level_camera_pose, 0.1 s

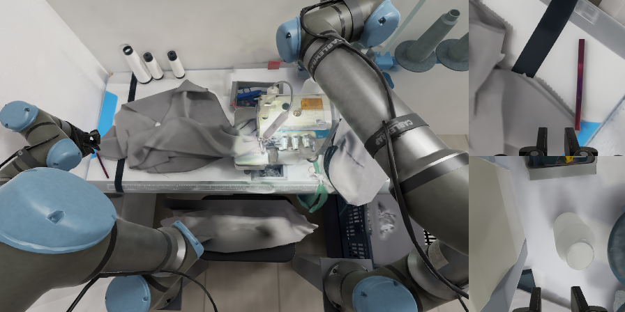R 244 643 494, 14 99 -3, 17 0 99, 28. L -555 779 300, -5 100 7, -85 0 -53, 17. Camera 1041, -5 95 32, 100 6 0
R561661373514599497517500599028 L361695325495600507415500447017

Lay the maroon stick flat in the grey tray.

R572651363508600499517500599028 L362698315493599511415500448017
